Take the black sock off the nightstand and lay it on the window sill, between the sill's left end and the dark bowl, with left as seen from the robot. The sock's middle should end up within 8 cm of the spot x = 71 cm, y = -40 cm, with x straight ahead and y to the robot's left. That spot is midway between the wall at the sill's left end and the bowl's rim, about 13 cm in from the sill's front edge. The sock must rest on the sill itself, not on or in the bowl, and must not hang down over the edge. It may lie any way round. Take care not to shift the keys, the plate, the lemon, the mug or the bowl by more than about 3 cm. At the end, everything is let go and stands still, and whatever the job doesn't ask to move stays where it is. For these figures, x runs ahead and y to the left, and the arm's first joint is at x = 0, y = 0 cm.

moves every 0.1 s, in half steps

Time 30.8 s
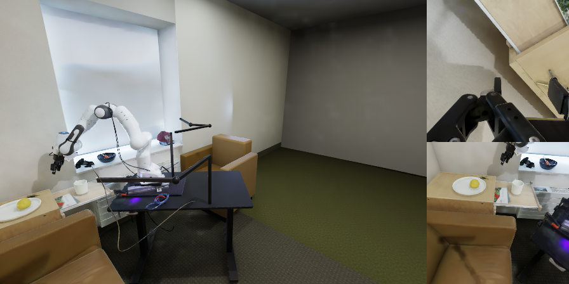C515 R185666612463593499512504401057e305545619

R384564373498490504500
R395558388499490501495
R404552401499492501500
R419540424500494500500
R433530442500496500500
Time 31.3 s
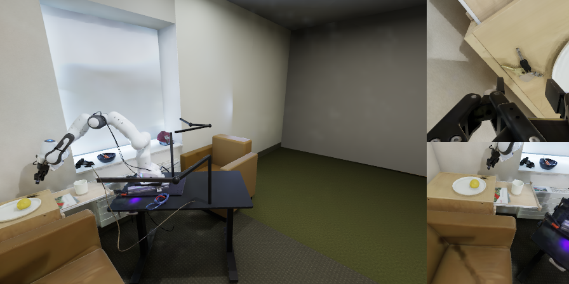C515 R169676591462592494519502402052e294561612

R454518469
R470510487
R483504499
R493500504
R497498503
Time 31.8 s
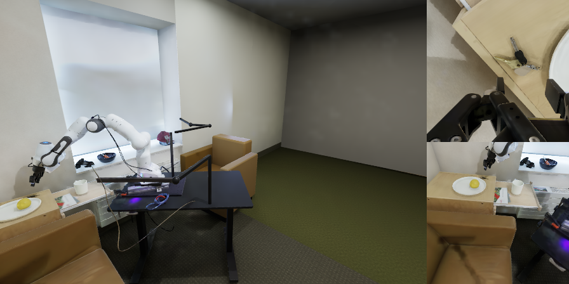C515 R164678588461592494519502402052e291566610

hold
hold
hold
hold
hold
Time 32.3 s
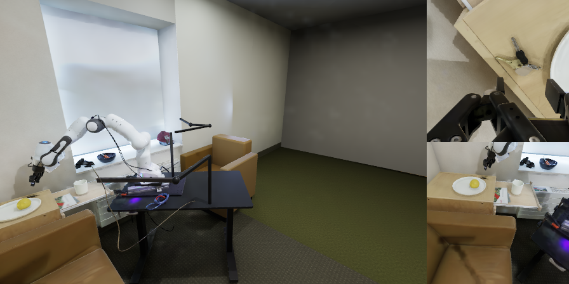C515 R164678588462592495519502402052e291567610

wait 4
R492506497500500503493
R481514493500500506493
R457530485497500511480
R435542478496498517486
R415554471496498522473
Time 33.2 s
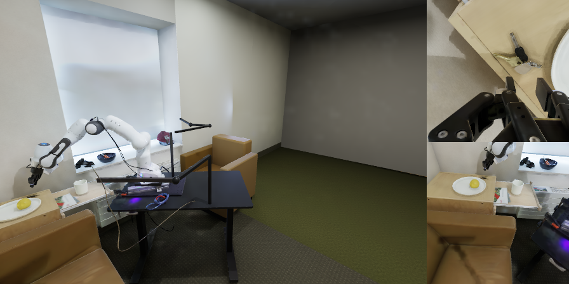C515 R160681586460591494519502402031e289572609

R404562470494498524484
R401564470496500525471
R404562473496500525481
R418558480496500522488
R430554485496500517500
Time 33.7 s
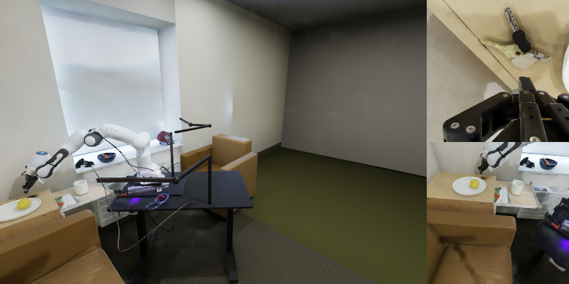C515 R148693581451587492520502402001e285593606

R445546493496500514500
R456540499498500510500
R467532502498500507500
R473524503
R479514503
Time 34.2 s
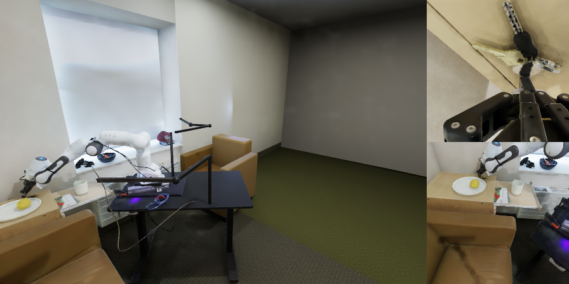C515 R143700580448585492519502402000e285609605

R484504503
R488500505
R491500505
R493500507
R495500507
